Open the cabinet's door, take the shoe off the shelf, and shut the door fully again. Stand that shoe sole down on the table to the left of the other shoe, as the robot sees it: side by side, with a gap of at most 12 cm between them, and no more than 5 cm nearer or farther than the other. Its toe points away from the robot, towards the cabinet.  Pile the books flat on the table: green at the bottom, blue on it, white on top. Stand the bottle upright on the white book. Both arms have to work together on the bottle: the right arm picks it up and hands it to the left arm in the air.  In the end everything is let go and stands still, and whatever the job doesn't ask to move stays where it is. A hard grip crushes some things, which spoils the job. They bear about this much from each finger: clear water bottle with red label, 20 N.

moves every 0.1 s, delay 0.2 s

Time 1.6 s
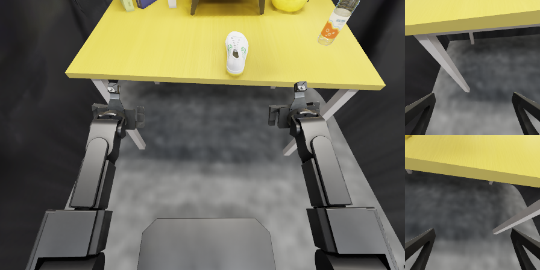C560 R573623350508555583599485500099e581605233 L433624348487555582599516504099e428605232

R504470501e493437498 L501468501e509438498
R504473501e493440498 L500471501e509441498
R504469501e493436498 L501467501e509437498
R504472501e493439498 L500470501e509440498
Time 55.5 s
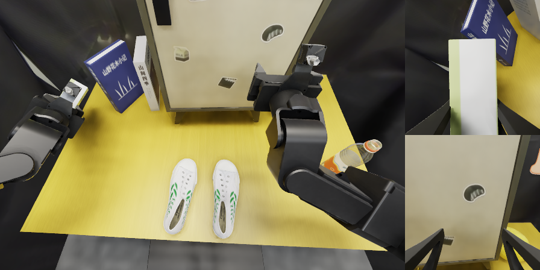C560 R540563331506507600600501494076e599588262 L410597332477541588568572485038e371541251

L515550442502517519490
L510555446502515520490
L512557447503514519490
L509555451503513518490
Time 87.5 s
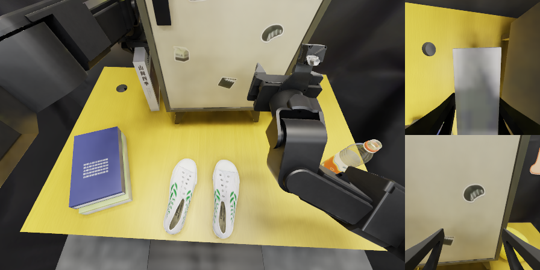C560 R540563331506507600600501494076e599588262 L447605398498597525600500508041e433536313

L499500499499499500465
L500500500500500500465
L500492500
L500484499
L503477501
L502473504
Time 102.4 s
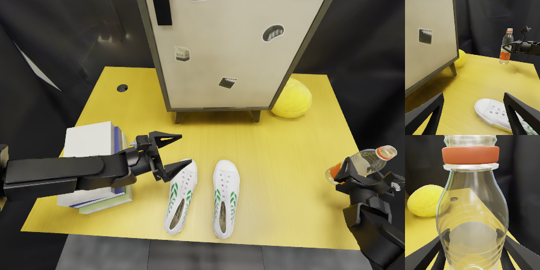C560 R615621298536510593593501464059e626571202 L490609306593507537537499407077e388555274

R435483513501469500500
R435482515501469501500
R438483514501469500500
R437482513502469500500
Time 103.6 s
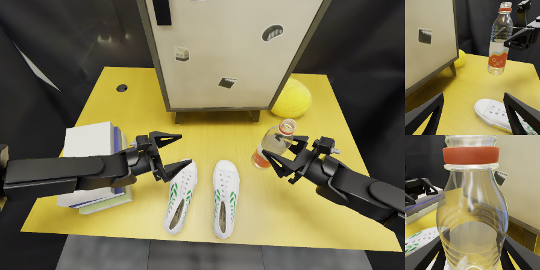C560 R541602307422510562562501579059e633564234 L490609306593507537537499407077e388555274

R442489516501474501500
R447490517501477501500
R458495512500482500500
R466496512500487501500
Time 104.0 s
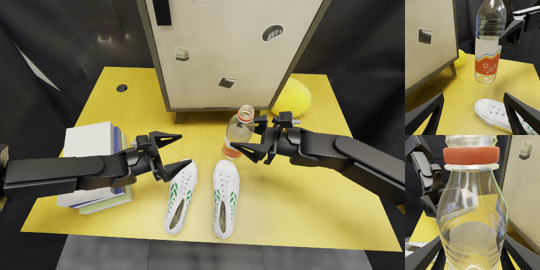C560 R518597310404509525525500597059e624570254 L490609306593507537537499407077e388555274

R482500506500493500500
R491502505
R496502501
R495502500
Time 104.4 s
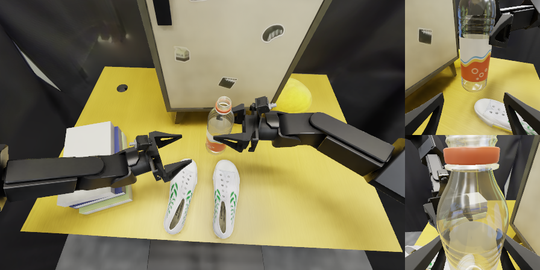C560 R508595313401508510510500599059e616571267 L490609306593507537537499407077e388555274

R495501500
R495501500
R496500501
R496498501
R498499500
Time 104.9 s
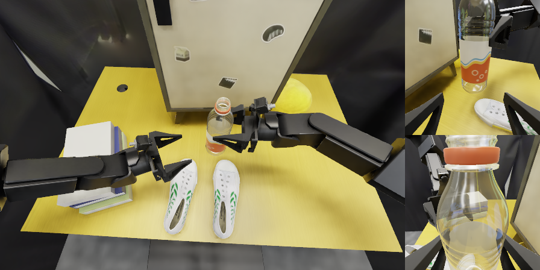C560 R508596313401508510510500600059e616571267 L490609306593507537537499407077e388555274

hold
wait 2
L510499503
L520499507
L531497511501500500500
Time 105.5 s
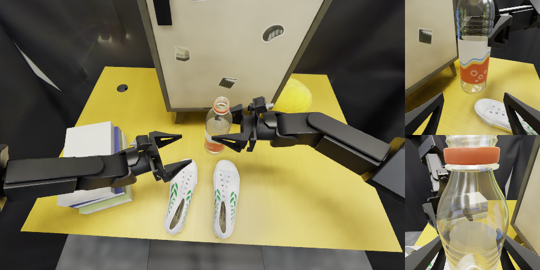C560 R507595313401508510510500600059e615571267 L490610306593507536537499407077e389556275

L534495515
L529494515
L525496514
L520499513
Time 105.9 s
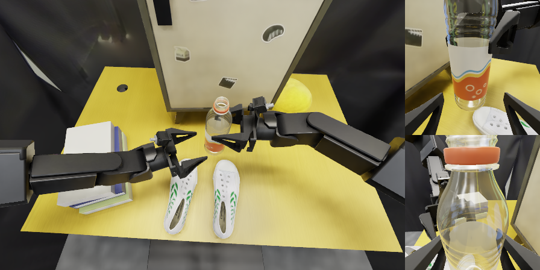C560 R507595313401508510510500600059e615571267 L502609308593508536536499407077e395560279

L520499513
L519499512
L518499512
L510499509501499500495
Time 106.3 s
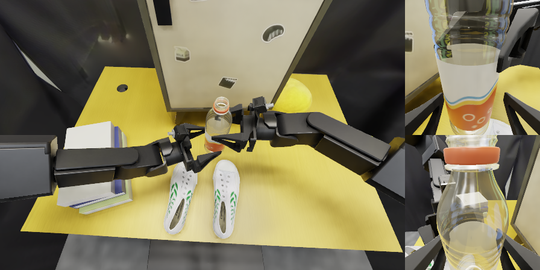C560 R507595313401508509510500600059e615571267 L511610312593508536536499407077e402564283

L503499506501499500495
L498499504500499500494
L498499504500499500494
L498498504501499500494
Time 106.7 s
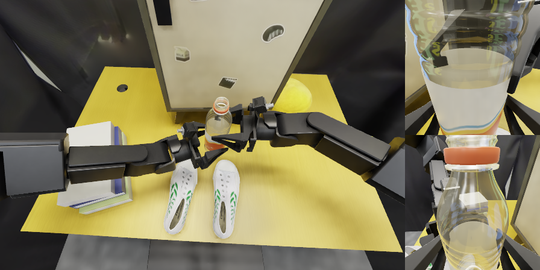C560 R507595313401508509509500600059e615571267 L515610314593507536536499407071e405566285

L499498502501499500494
L499498501500499500494
L500498500500500500494
L500498499500500499495
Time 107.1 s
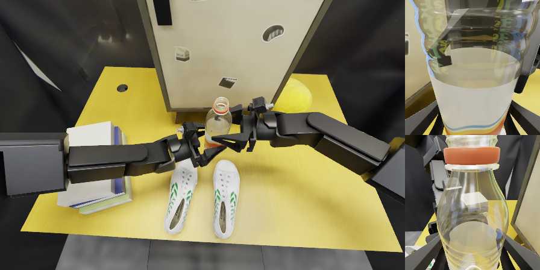C560 R507595313401508509509500600059e615571267 L515610315593507537537500407062e405566285

hold
hold
hold
L500499499500500500495
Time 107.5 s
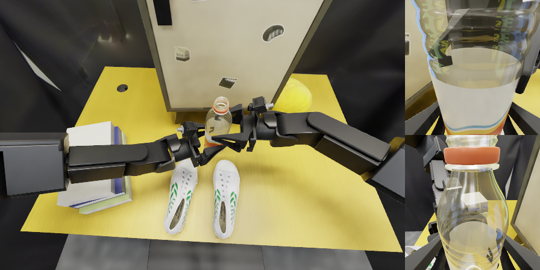C560 R507595313401508509509500600059e615571268 L515610315593507537537500407060e405566285

L500499500500500500507
hold
hold
hold
hold
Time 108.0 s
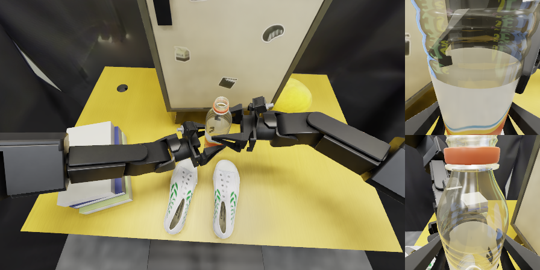C560 R507595313401508509509500600059e615571268 L515610315593507537537500407059e405566285

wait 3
R500499500500500500526
R500499500500500500526
R500499500500500500516 L501500498
L501501497
L500501497
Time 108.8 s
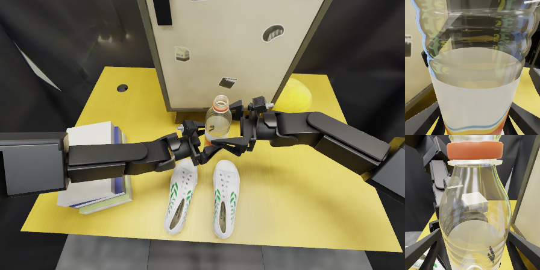C560 R507595313401508510510500600083e615571268 L515609315593507537537500407059e405566285

L500501498
hold
R513498499
R527497497
R549496497500501499505
R567495498500502497505
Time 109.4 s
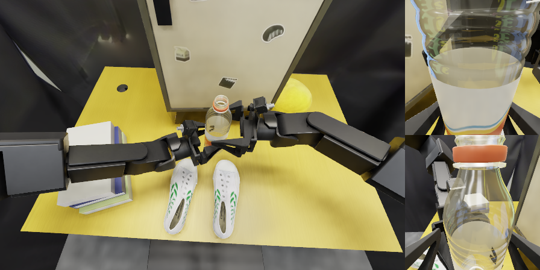C560 R508595312401507508508500600084e617570267 L515609315593507537537500407059e405566285

R568489499500503497500 L486500499500497500500
R562484498500502498500 L473500499500493500500
R547484496 L451500499499488500500
R538487499 L440501496499486500500
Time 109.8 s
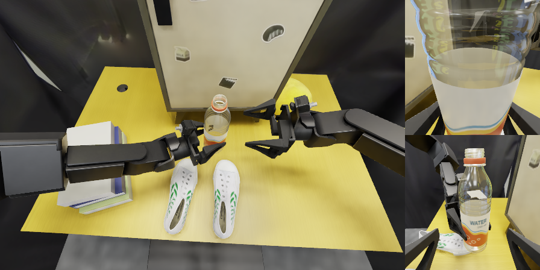C560 R529592311401507508508500600088e628560260 L512609316592506539539501408059e403565283

R521490500 L433499497499484500500
R511495502 L432498498500483500500
R506496501 L432498498499483500500
R505496501 L431499497499483500500
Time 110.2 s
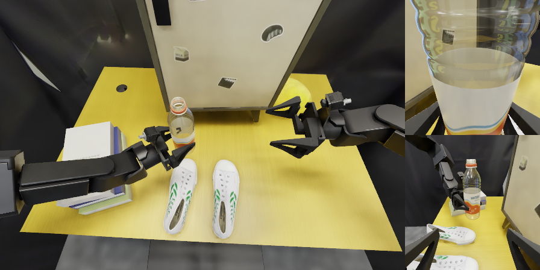C560 R540589310401508508508500600088e634553256 L488609316582507557557501418059e389560271

R505497501 L430498499500483500500
R503497500 L430499498499483500500
R501498500 L430499498500483501500
L430499499500483501500
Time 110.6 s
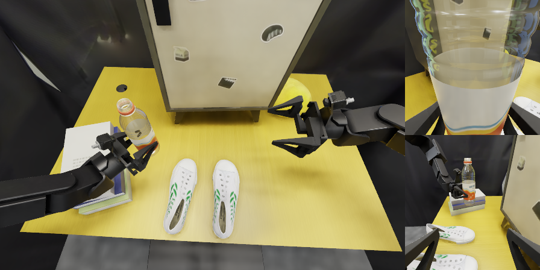C560 R541588310401509509509500600088e634552255 L461609315566506575575499434059e378552258

L429501499499483501500e487475483
L426502500500482502500e489475486
L429504499500484504500
L434506498498486504500
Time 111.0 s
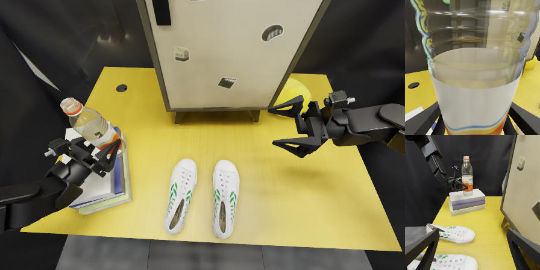C560 R541588310401508509509500600088e634552255 L434607315546504589589497454059e372544250

L450510498498489503500
L461511501500492503500
L477517501500495501500
L486521501500497502500
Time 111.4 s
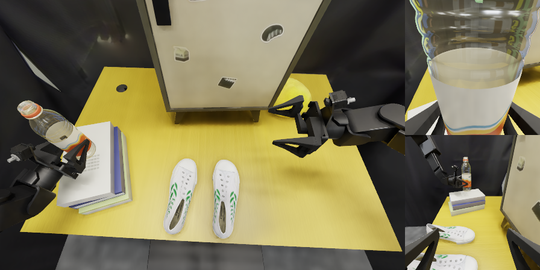C560 R541588310401508509509500600088e634552255 L413610314530506595595498470059e369538246

L495523501
L496522501
L495515500
L494508500
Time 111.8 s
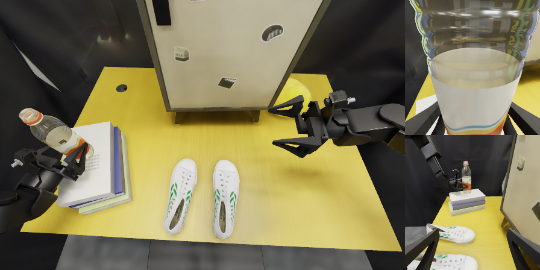C560 R541588310401508509509500600088e634552255 L410616315528506596596499472059e370542247

L495503499
L496503499
L496503499
L496503499
L497502499
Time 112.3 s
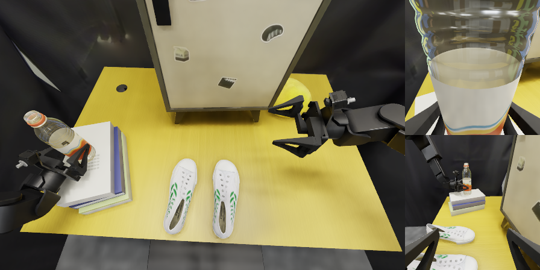C560 R541588310401508509509500600088e634552255 L409618315527506596596499473059e371544248

hold
hold
hold
hold
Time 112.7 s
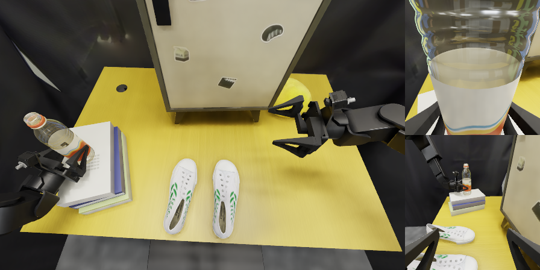C560 R541588310401508509509500600088e634552255 L408619315527507596596500473059e371544248

hold
L500499500500500500531
L500499500500500500531
L500499500500500500520
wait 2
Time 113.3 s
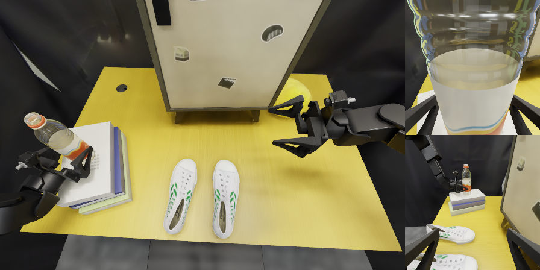C560 R541588310401508509509500600088e634552255 L408619315527507596596500473087e371544248

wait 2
L497497489500500500505
L494495477500500500505
L491493464499500500508
L489489460499500500506
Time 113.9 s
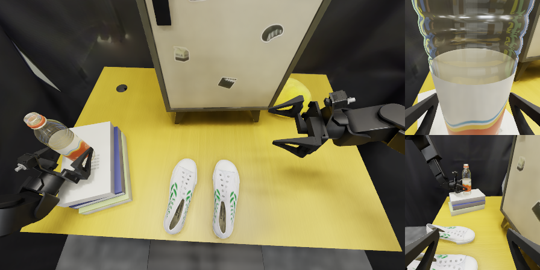C560 R541588310401508509509500600088e634552255 L408619313527506596596500473092e371544247

L491486456498500500505
L492482456
L495482464
L496485472
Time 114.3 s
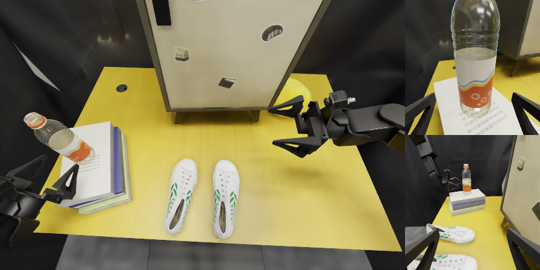C560 R541588310401508509509500600089e634552255 L403615298526505596596501473099e368538242

L500490485
L501496493
L502497498
L502497498
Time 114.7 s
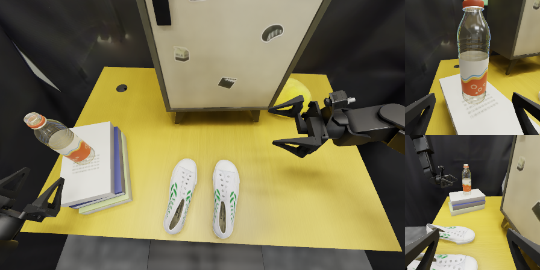C560 R541588310401508509509500600089e634552255 L401610289527506596596501473099e366532240

L502498498
L501498498
L500498498
L500498499
hold
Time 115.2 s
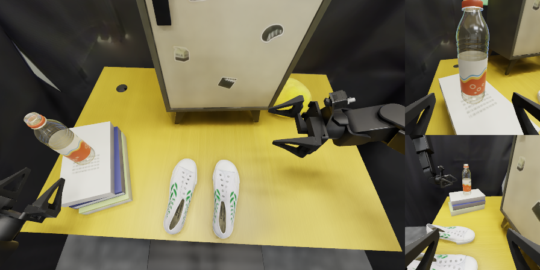C560 R541588310401508509509500600089e634552255 L401610289527506596596500473099e366531240

hold
hold
hold
hold
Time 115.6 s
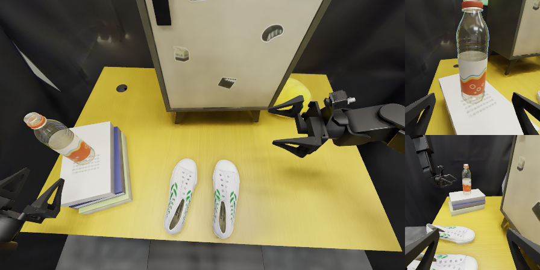C560 R541588310401508509509500600089e634552255 L401610288527506596596500473099e366531240

hold
hold
hold
hold
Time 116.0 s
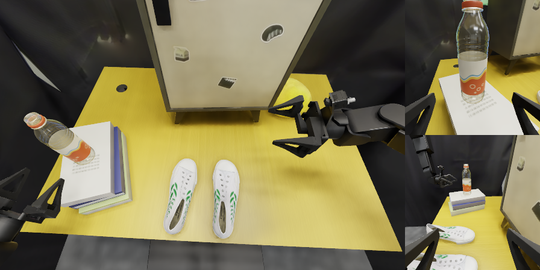C560 R541588310401508509509500600089e634552255 L401610288527506596596500473099e366531240

hold
hold
hold
hold
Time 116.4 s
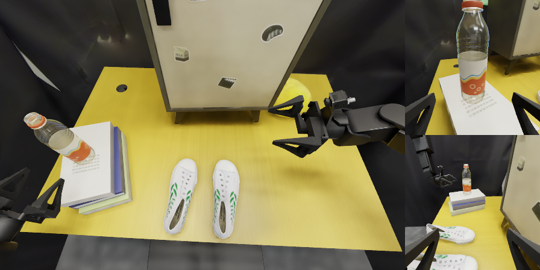C560 R541588310401508509509500600089e634552255 L401610288527506596596500473099e366531240

hold
hold
hold
hold
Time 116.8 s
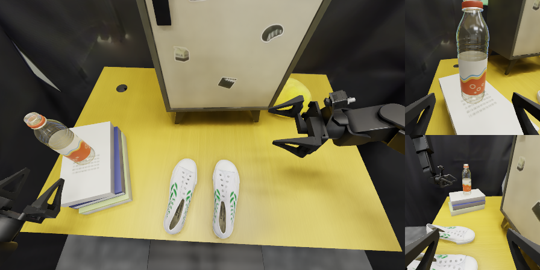C560 R541588310401508509509500600089e634552255 L401610288527506596596500473099e366531240

done
